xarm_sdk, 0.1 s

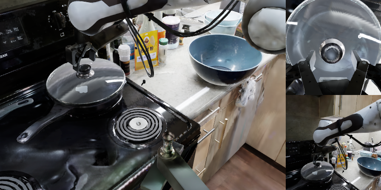R 796 259 188, 23 7 -97, 31 -95 0, 71. Camera 82 571 667, 61 -48 -63, -62 -79 0
arm.set_servo_cartesian([795.8, 258.8, 188.4, 179.8, -13.9, 18.0])
arm.set_gripper_position(690)

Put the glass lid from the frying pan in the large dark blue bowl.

arm.set_servo_cartesian([800.4, 259.7, 171.7, 179.8, -14.5, 18.1])
arm.set_gripper_position(695)
